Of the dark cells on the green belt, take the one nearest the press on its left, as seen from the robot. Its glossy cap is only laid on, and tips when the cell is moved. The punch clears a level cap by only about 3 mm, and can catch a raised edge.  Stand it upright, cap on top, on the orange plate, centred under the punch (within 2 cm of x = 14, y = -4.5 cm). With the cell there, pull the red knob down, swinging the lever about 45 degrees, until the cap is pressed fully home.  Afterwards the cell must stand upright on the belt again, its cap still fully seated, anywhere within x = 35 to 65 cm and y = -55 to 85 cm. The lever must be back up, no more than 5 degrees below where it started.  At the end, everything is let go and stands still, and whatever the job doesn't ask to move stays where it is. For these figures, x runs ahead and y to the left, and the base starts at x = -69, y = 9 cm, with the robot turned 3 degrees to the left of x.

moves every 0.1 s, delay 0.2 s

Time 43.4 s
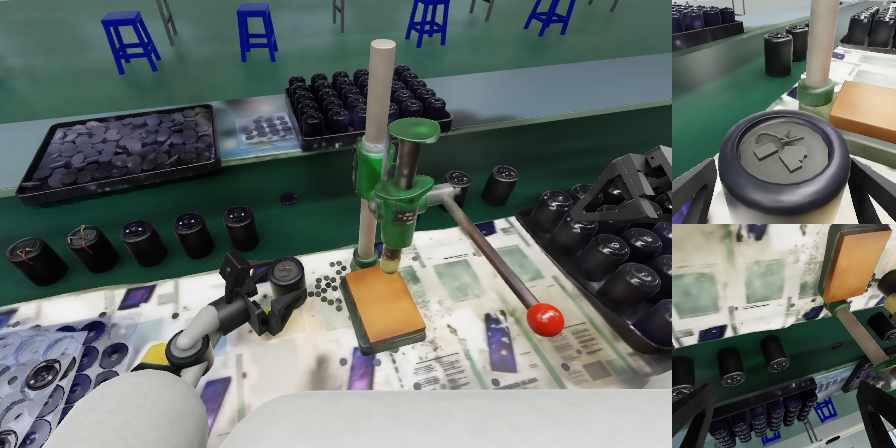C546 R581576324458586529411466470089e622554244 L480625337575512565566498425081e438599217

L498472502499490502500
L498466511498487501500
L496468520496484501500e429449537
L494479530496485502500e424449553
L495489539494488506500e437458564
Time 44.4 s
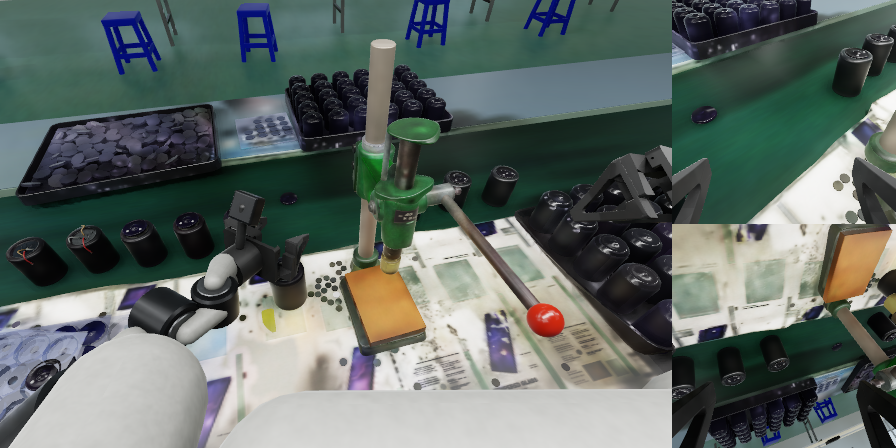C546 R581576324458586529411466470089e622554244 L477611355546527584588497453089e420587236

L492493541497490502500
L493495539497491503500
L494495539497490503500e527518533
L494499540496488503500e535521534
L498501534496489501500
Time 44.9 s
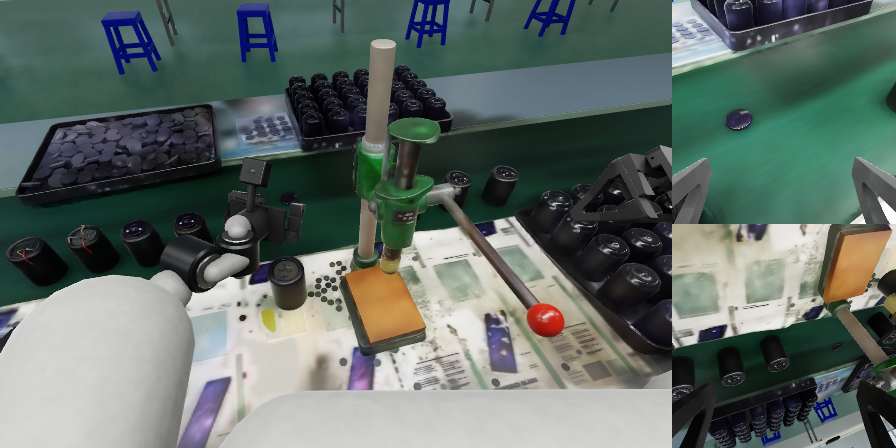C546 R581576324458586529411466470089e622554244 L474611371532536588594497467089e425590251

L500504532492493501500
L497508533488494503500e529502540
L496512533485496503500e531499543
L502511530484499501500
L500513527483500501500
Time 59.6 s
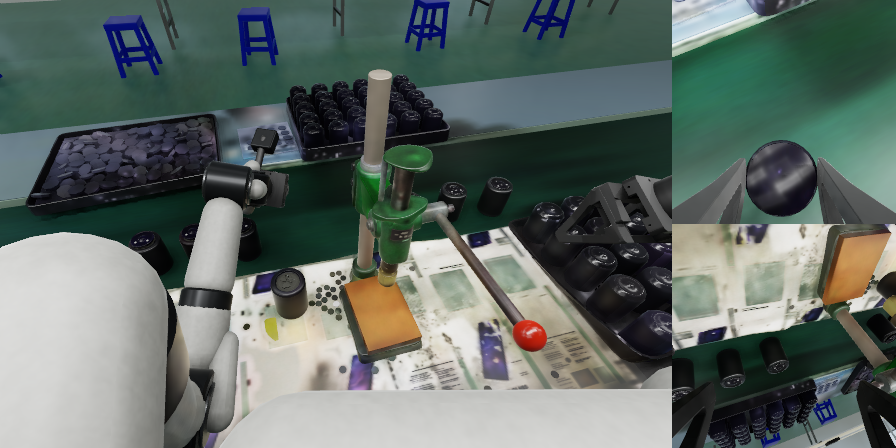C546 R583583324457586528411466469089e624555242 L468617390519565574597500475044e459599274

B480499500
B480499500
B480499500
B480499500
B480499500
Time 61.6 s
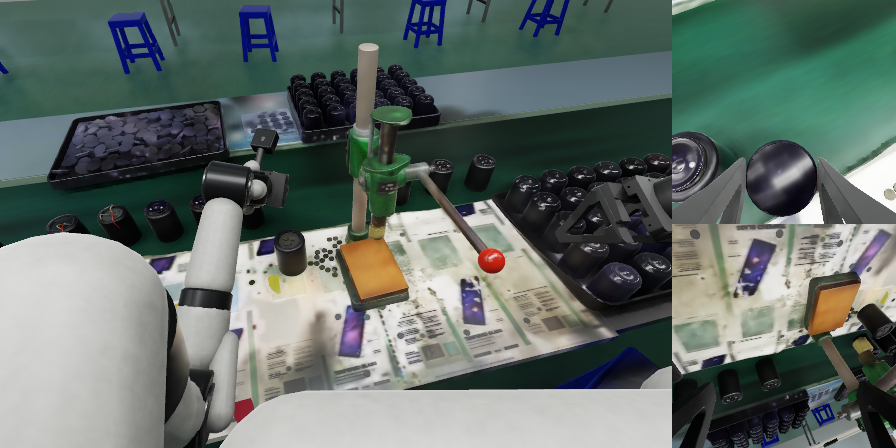C545 R583579328458586529411466470089e623552246 L469613396520565573597500474044e459595279

B481499500
B481499500
B480499500
B485500500
B490500500
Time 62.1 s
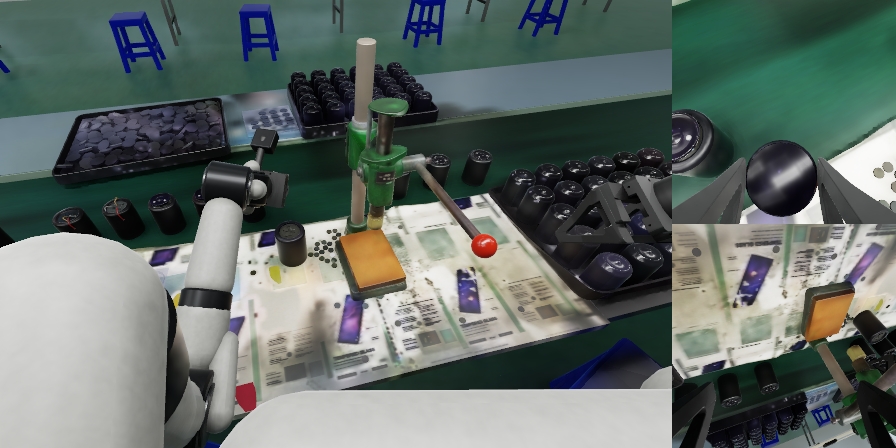C546 R582585325458586529411466470089e623557243 L469619393520565573597500474044e458601277

B495500500
hold
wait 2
R499505497498500501500 L500500498500501499500
R499508494497501502500 L500499496500501498500
R497518486495502505500 L499497491499502495500
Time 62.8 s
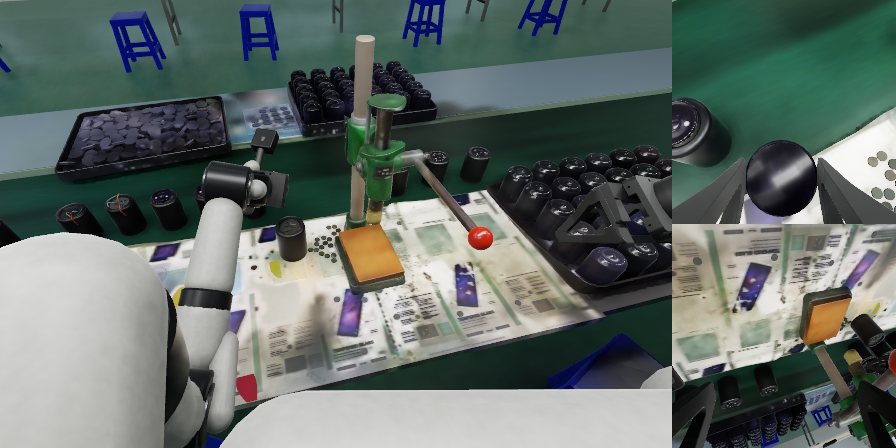C545 R578584323458586529411466471089e618557240 L465618392521565573596500473044e453600275

R496527480492504508500 L500497487498503492500
R489535472489506512500 L500494481498504489500
R482541466487506513500 L501492477498505487500
R475540466486506514500 L501492473498506485500
R470535468485505515500 L501492471497506485500
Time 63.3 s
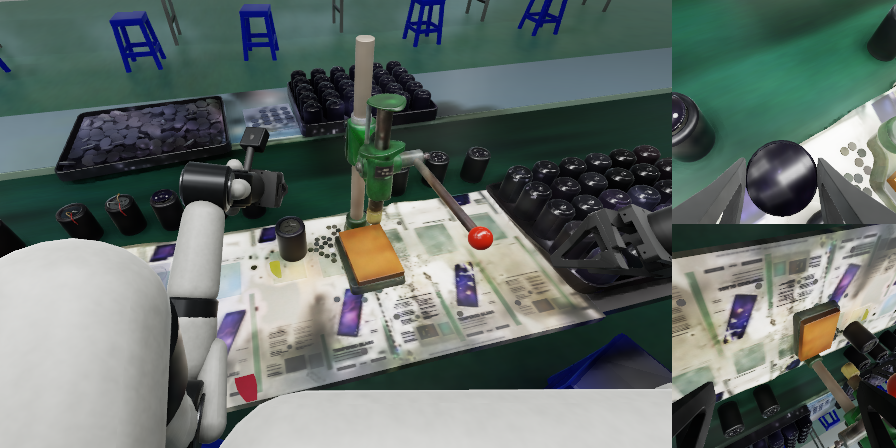C545 R575593315449583523414452480089e616562234 L466614386534562571594486468044e451601272

R472525476485506515500 L502493469497506484500
R475519481484506516500e495514491 L503493469498507484500
R475515484484507516500e496514494 L503496467498507483500
R475510488486507516500 L504498466497507483500
R470506490486507516500 L505500467497506484500
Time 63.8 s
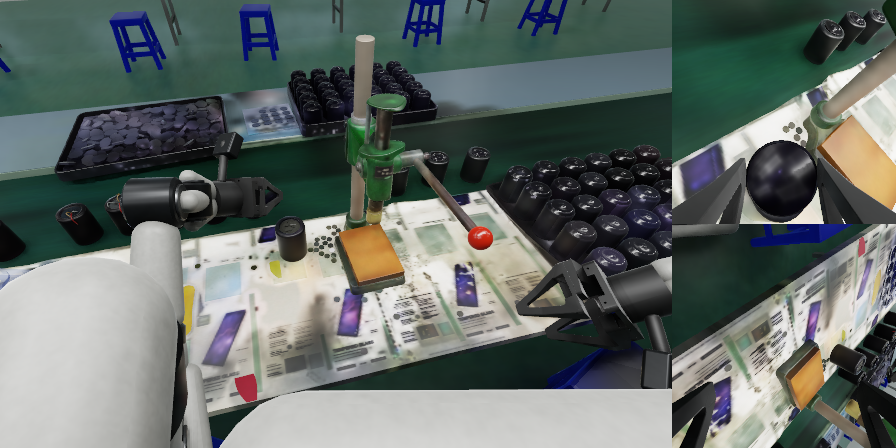C545 R563607303429570508430429506089e613568226 L467607372558550564581460458044e449604264

R465512485484506517500 L505500468497506484500
R461510484484505517500e494515492 L505502469497507483500e494504477
R461506487485506517500e492517493 L504503469497507483500e492503476
R462503494486507516500 L503506469497506484500
R463501498486507516500 L502509469497506484500
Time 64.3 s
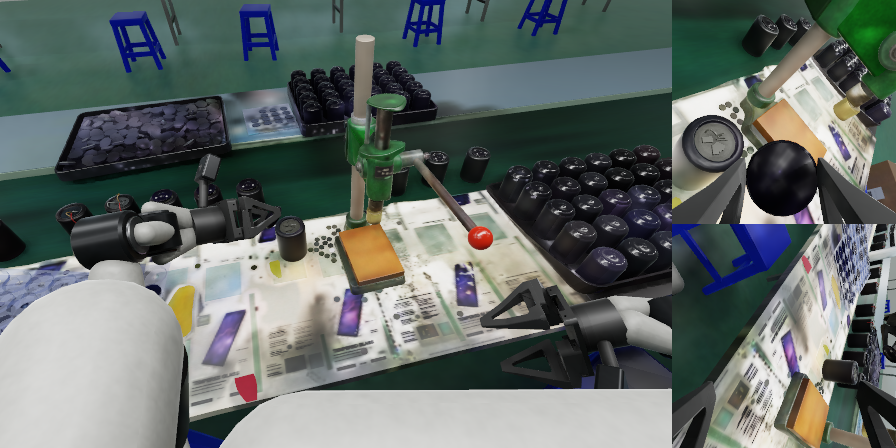C545 R548612297413549503455418535089e612572223 L470604356578531554560437451044e448607253

R461502498486506517500e494515502 L506510468497507483500
R461501500486506517500e491519503 L504510467498506483500
R456499507488506515500 L504511467498506483500
R452499512490506513500 L504513466497506484500e493498468
R449496518492506513500 L505512468497506485500e491496471
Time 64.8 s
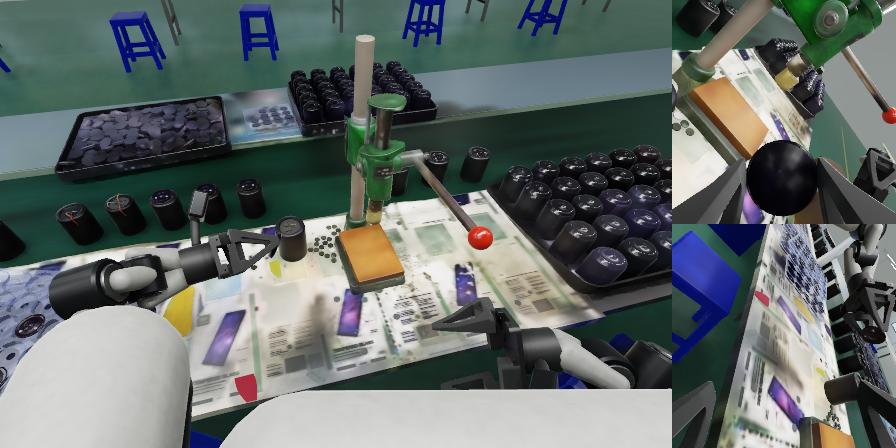C545 R529615296403523505485423562089e608580224 L472606340590508543532421447044e447608241

R450493525492506513500 L503512470497505486500
R453495531492506512500 L502510476498504488500
R456503534491506510500 L503508480498503490500
R455502533490506510500 L502506487499502494500
R455501532490506511500 L502505492499502496500
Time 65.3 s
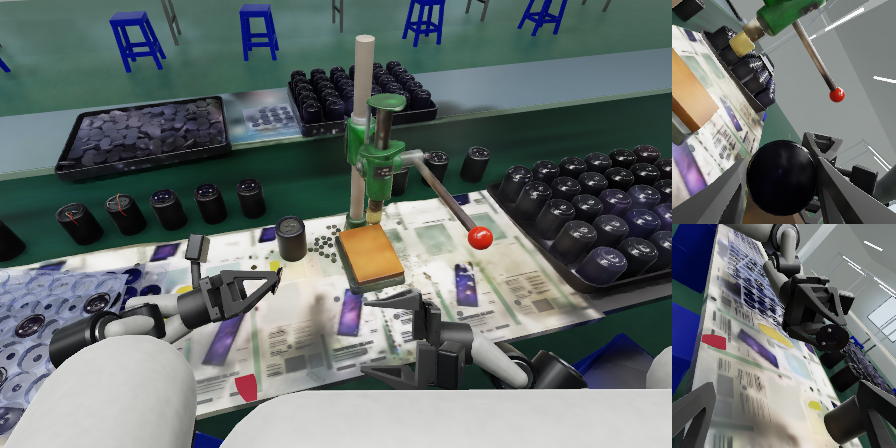C545 R503613304401501511508434575089e596594229 L474609325593487535507415448044e445607229

R463501528492505509500 L501504497
R468502523493504507500 L501503499
R479502516495503505500e473513504 L501502500
R486504510496502503500e480509501 L501502500e495498498
R494506504 L501502500e495498498
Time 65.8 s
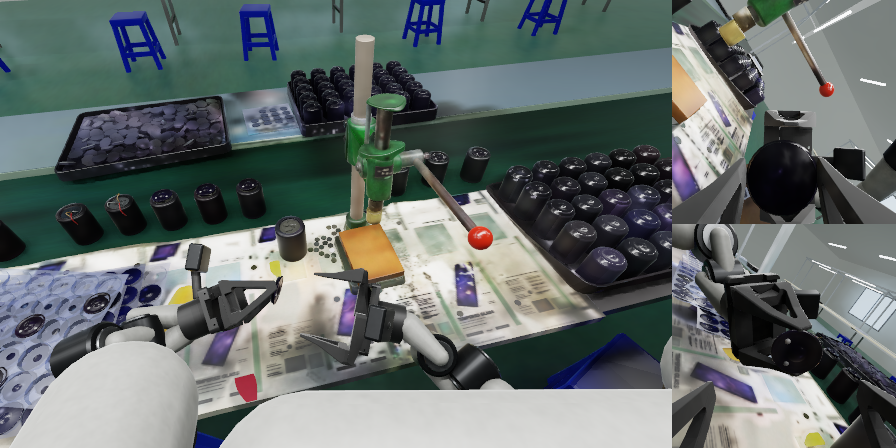C545 R484612317403488520523448582089e578606235 L474610323593483533502414449044e445606227

R498508500 L500505500
R499508498 L500505501
R499508498 L500503501
R499508498 L500503501
R499508498
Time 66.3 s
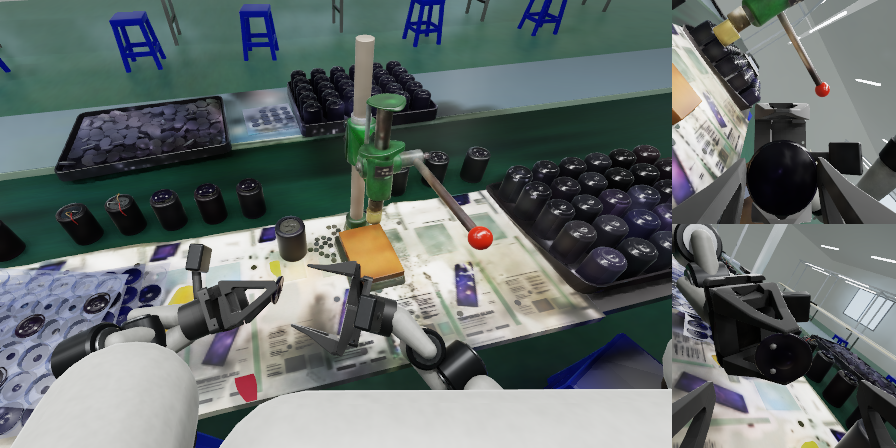C545 R482611319403485521526449582089e574608236 L474610322593481532500414449044e444606227

R499507499
R499505499
R499503500
R500501500
hold
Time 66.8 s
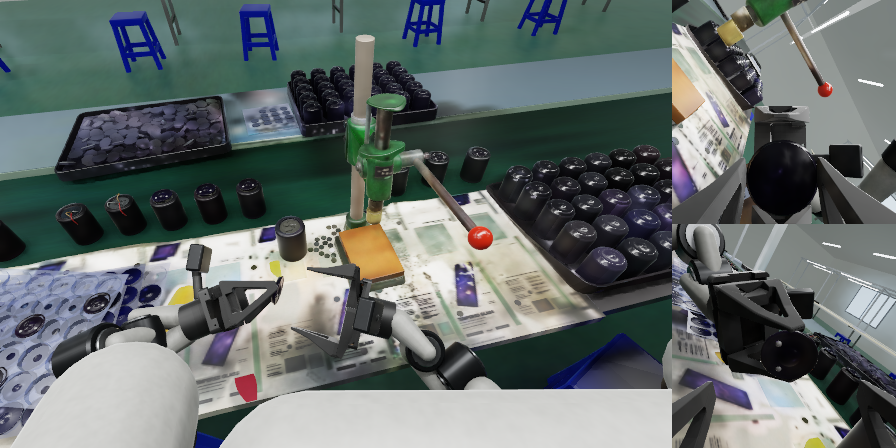C545 R482613319403487521525450583089e574608236 L474610323593482532501414449044e444606227

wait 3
R494499501500500500473
R489498503500500500473
R491497503501500501483
R493498504
R492500504
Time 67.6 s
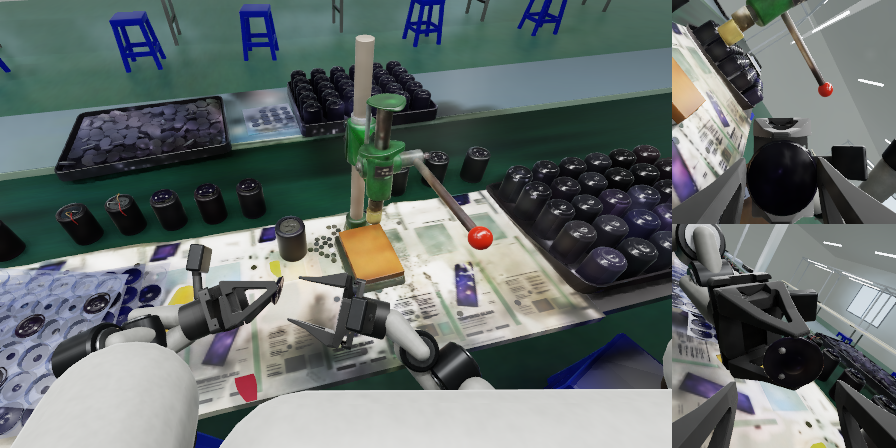C545 R479613319403487521525451584061e572608236 L474610323593482532501414449044e443606227

R491498504
R493498505
R496499504
R496499503
R495500504
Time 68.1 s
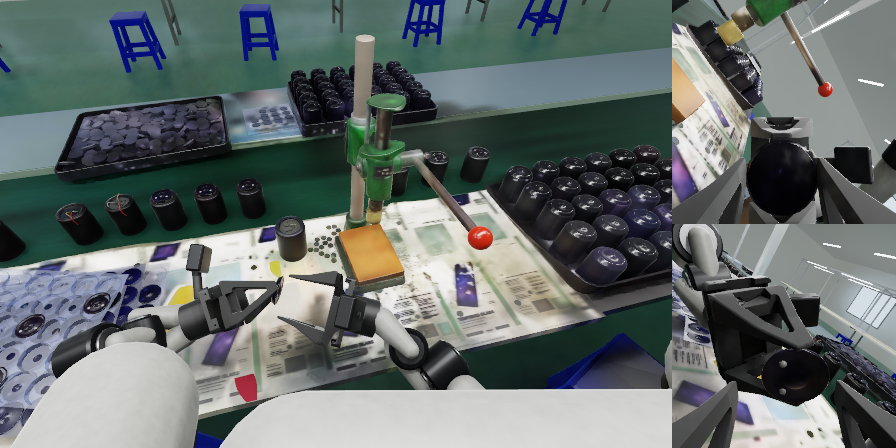C545 R476612319403486521525451584061e569609237 L474610322593482532501414449044e443606227

R494499504
R496499504
R498499504
R499500503
R500501503
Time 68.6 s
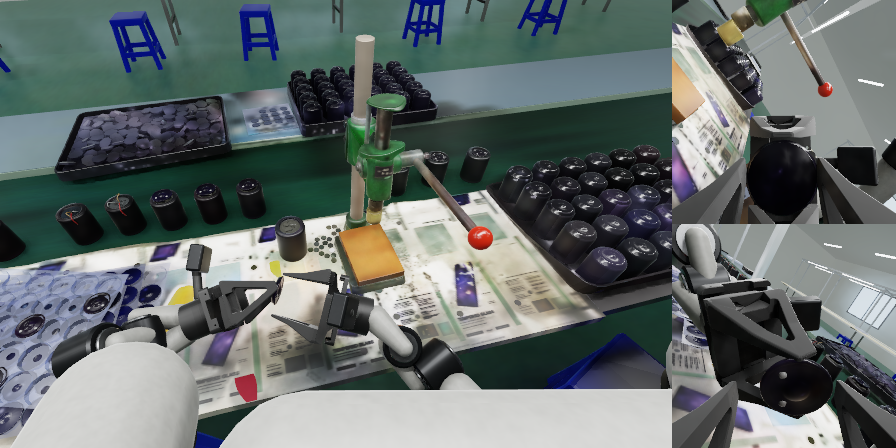C545 R474612320403486521525451584061e568610237 L474610322593482532501414449044e443606227

R500500502
R500500503
R500500502
hold
hold
hold
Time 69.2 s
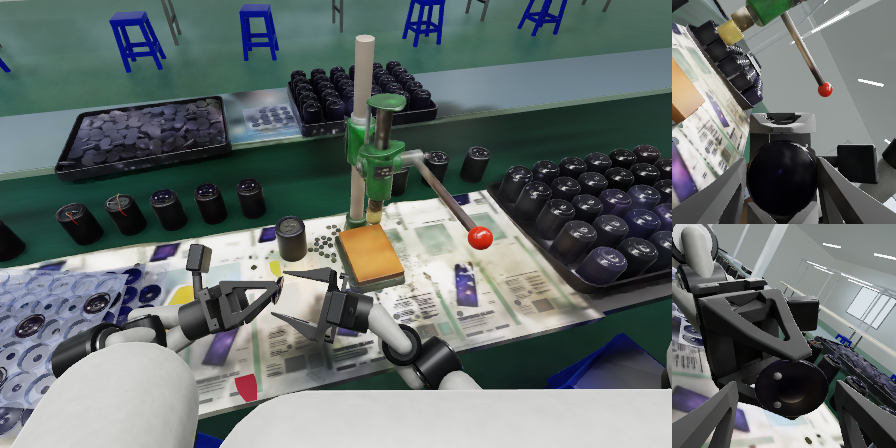C545 R474612321403486521525451583061e568610238 L474610322593482532501414449044e443606227

hold
R499500502
R499499503
R499499503
hold
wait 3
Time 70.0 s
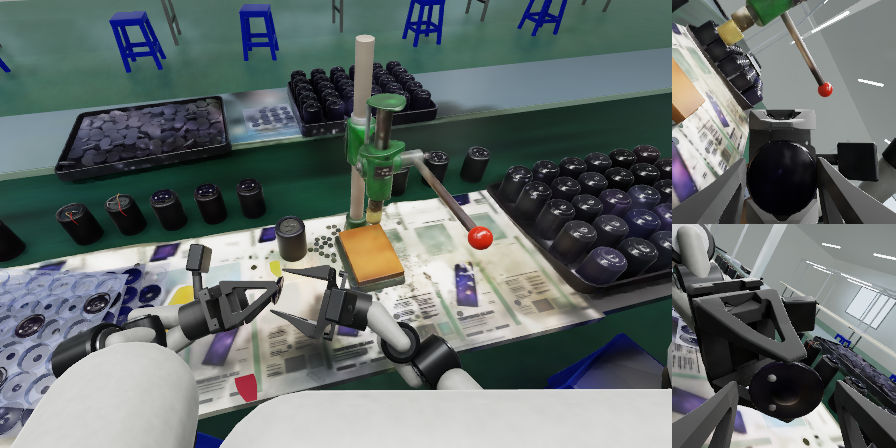C545 R473611321403486521525450583061e567610238 L474610322593482532501414449044e443606227

R500501500499500500487
R500501500499500500487
R500500500500500500492
hold
hold
hold
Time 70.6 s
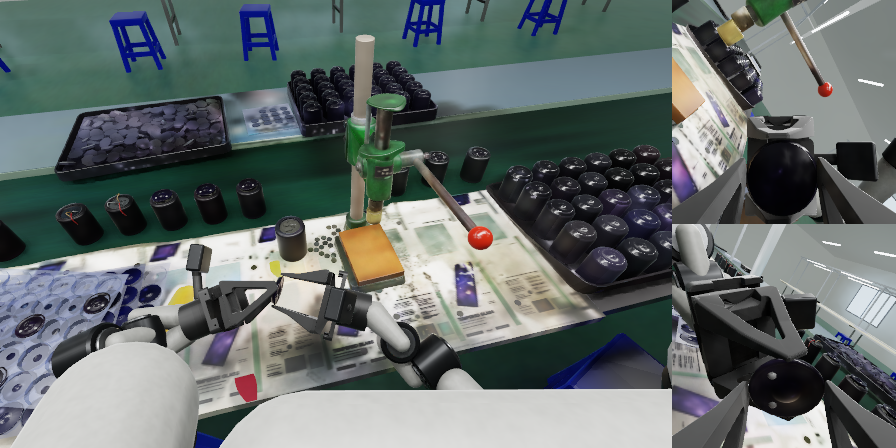C545 R473612322403487521525451583047e567610238 L474610322593482532501414449044e443606227

R500500500500500500494
R500500500500500500494
hold
hold
hold
hold
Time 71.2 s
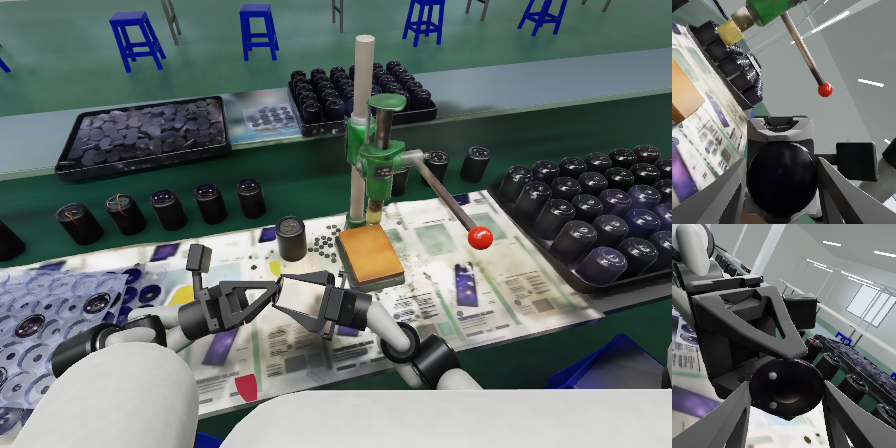C545 R473612322403487521525451584045e567610238 L474610323593482532501414449044e443606227

R500501500500500500493
R500501500500500500493
R500501500500500500494
R500501500500500500504
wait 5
L500501499500500500514
L500501499500500500507
hold
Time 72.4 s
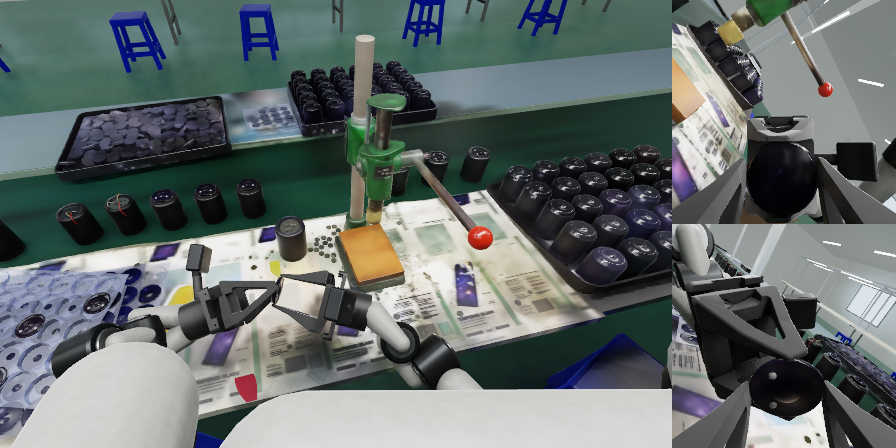C545 R473612322403487521525451584044e567610238 L474610323593482532501414449045e443606227

hold
hold
hold
hold
L500501500500500500515
L500501500500500500515
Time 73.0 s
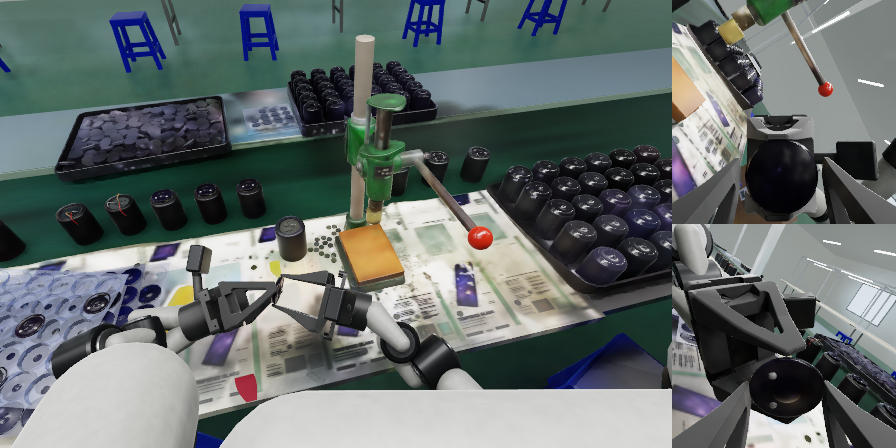C545 R473612322403487522525451584044e567610238 L474610322593482533501414449051e444606226

L500501500500500500510
hold
hold
hold
hold
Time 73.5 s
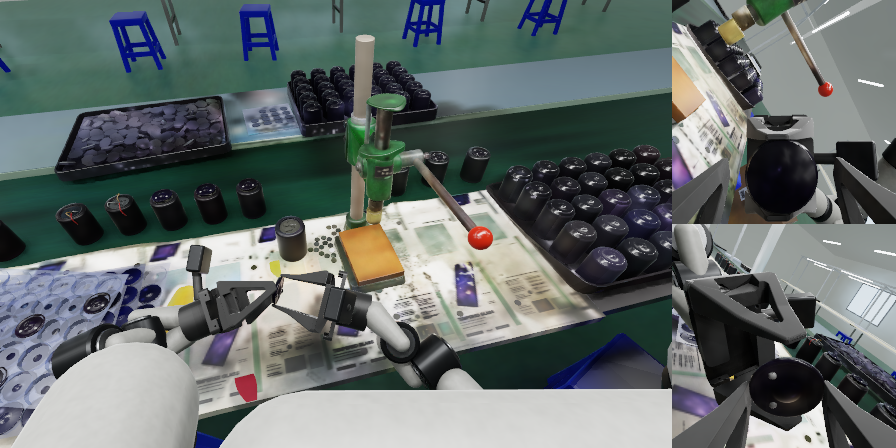C545 R473612322403487522525451584044e567610238 L474610322593482533501414449065e444606226

L496500501500500500525
L491500502500500500525
L480499505500500500515
L470497508
R501500501500500498500 L473499510504497506500
R501499502499501496500 L480502509508493511500
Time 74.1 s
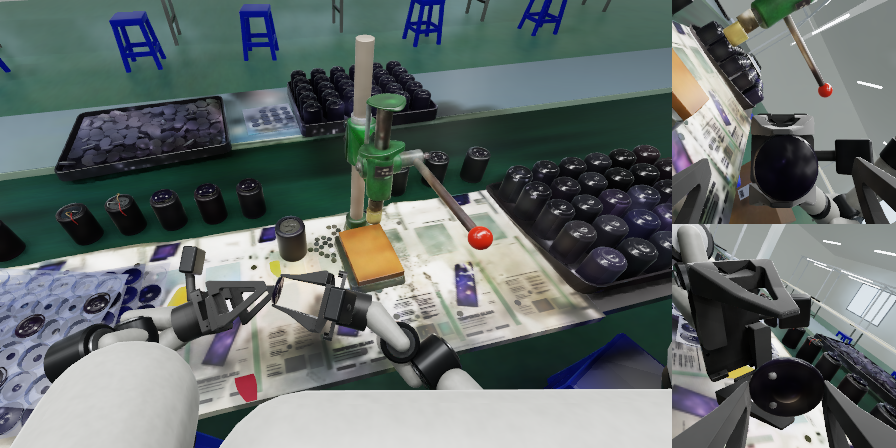C545 R473612322403487522525451584044e568610238 L470611323593482533501413450089e442605227

R501495505497501492500 L487507507510491514500
R501495505495501488500 L489513506509489516500e506501486
R501493507494502483500 L490514506508489516500e508502485
R501491509494502481500 L489513506509489516500
R502488510494502481500 L490513508510489517500
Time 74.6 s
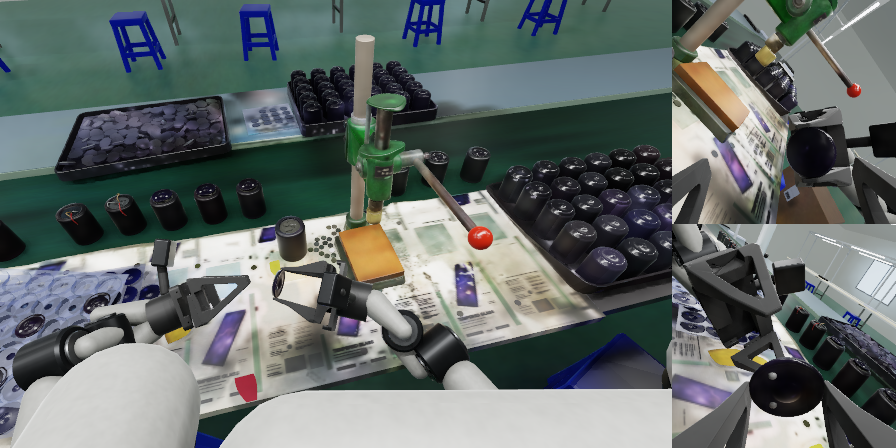C545 R473611324403502524521454586044e570609239 L461612327590494543523423440089e440604225

R503489511494502480500 L492514508509488516500
R503489511494503480500 L493513508509488516500
R503488512494503480500 L494512508509488516500
R503487513494503481500 L496513508509489516500
R502485514495502481500 L499514509509489515500
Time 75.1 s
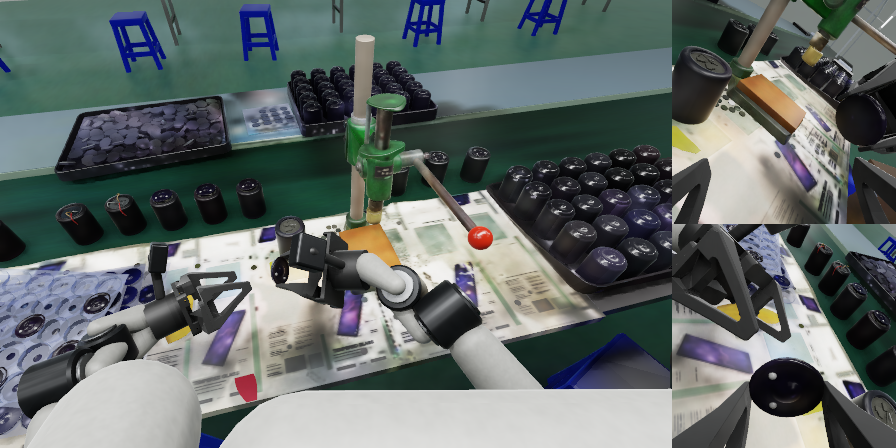C545 R474609328412540525509462592044e573606248 L457617331580509559553445436089e446605219

R501484515495502481500 L499514509509489515500
R501486515495503481500 L500513510510489516500
R501492516494503480500 L501513510510489516500
R501499515493503479500e492458562 L502512510509489515500
R500496516493503479500 L501511509509489514500
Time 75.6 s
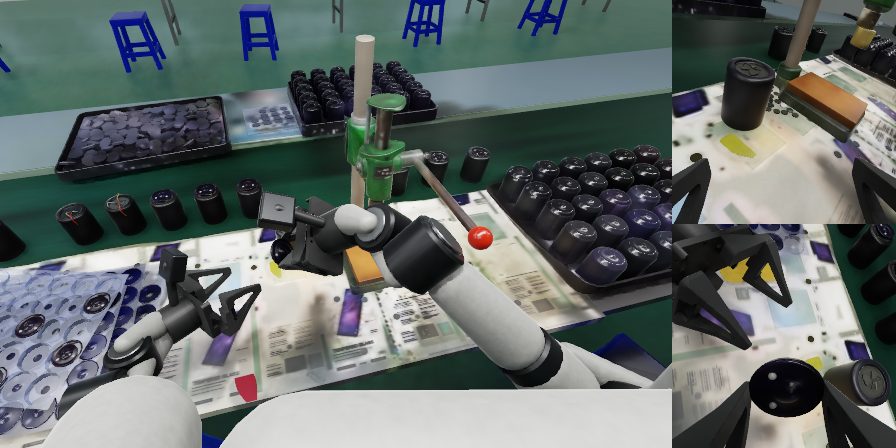C545 R476603333431569521502473596044e572597272 L457623336564517575576474441089e454606214

R500495516494503479500 L502509509509490514500
R498496518494503479500 L501508507506493510500
R497498518493503479500 L500506504503495506500
R489502530493503480500 L499503502501497503500
R481508540493503480500 L500503501
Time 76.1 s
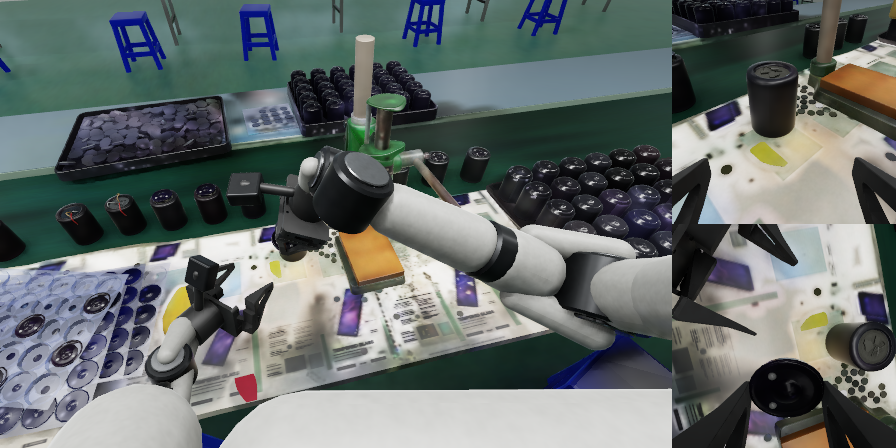C545 R476602339462591512500487599044e564573297 L458626340549518585587498450089e458607212

R476516541493503481500e434452516 L499502501
R474519537494502482500e425455505 L498503501
R487520537497501488500 L499502501
R500524536498500493500 L499502501
R513526530499501497500
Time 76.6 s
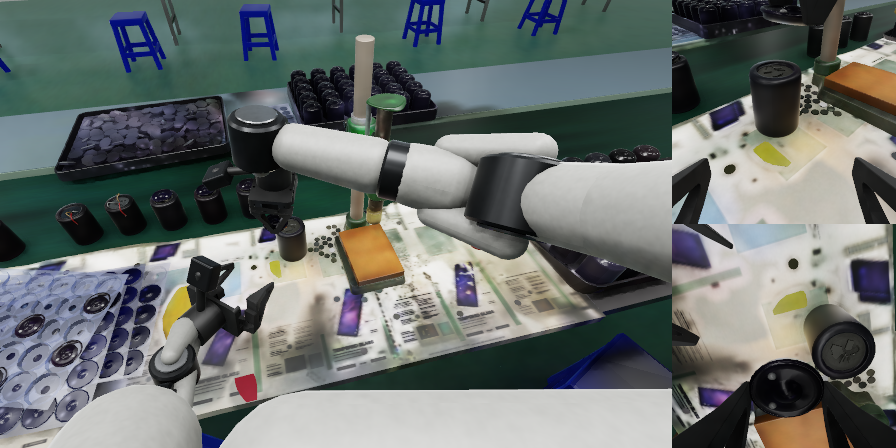C545 R469610357493600500503500600044e539552307 L458627340548518586587500451089e459607211

R522530522 Le495500499
R515525510 Le494499499
R510520505
R505512502e497500499
R504508502e498497500
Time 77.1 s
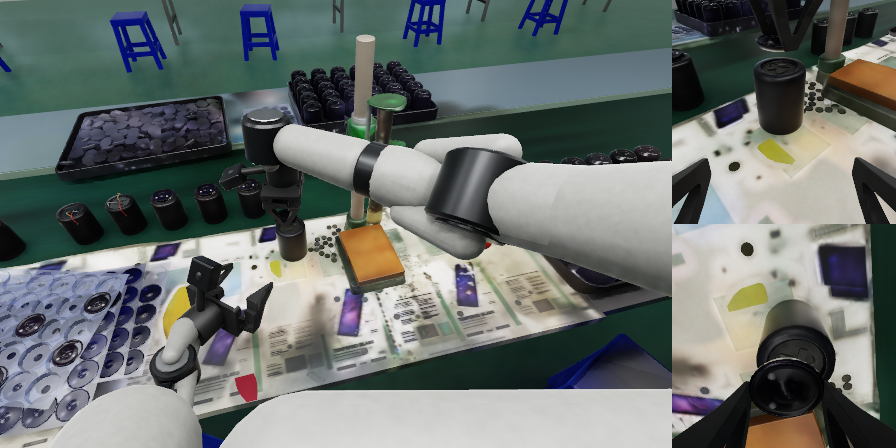C545 R472618368496600499502501600044e530551306 L458627340547519586588501452089e458606211

R503504500
R501500502
R502501503
R502501502
R502502501
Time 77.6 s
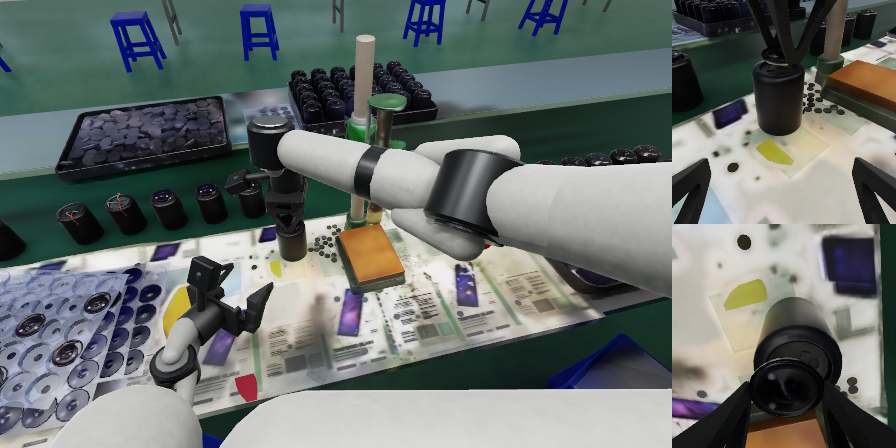C545 R474622368497600498503502600044e529551305 L458627340547519586588500452089e458606211

R502502502
R502502501
hold
hold
hold
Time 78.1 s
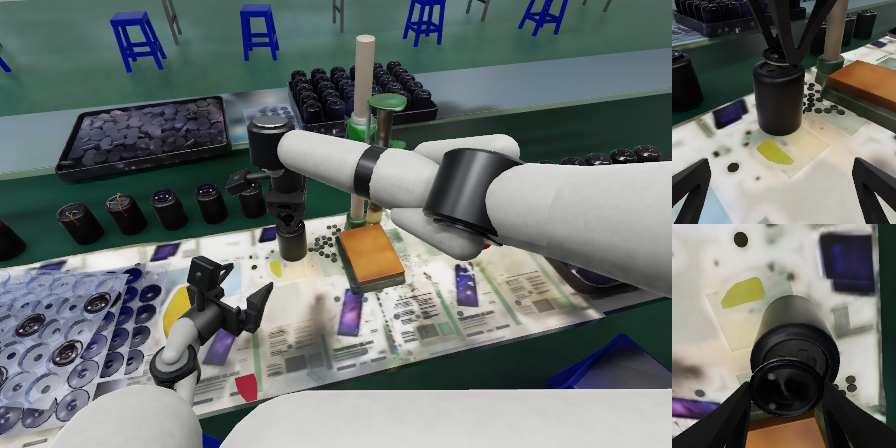C545 R474622368497600499504501600044e529551305 L458627340547519586588500452089e458606211

R499501502
R498503504
R498504505
R498504502
R498504500
R499503499
